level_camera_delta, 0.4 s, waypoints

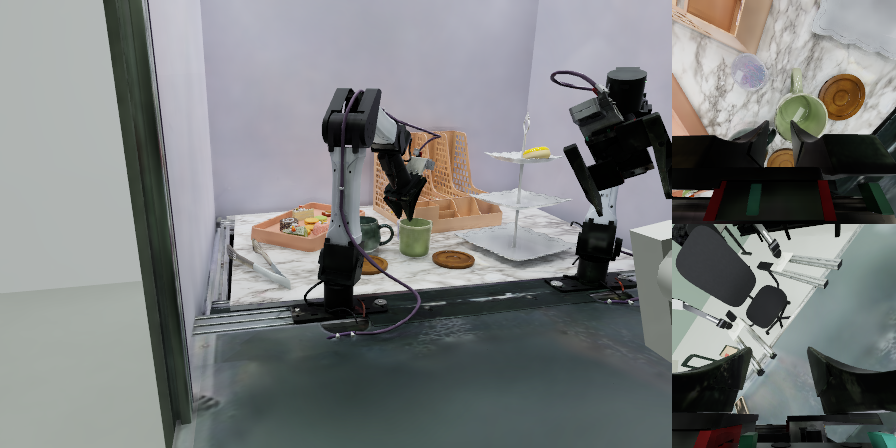R 449 181 699, -40 34 -85, -73 45 52, 88. L 192 372 1253, 43 82 38, 68 -2 -73, 34. Camera 478, 0 30 95, 100 0 0

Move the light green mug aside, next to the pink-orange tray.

R500499500500500500500 L503518509506499498501
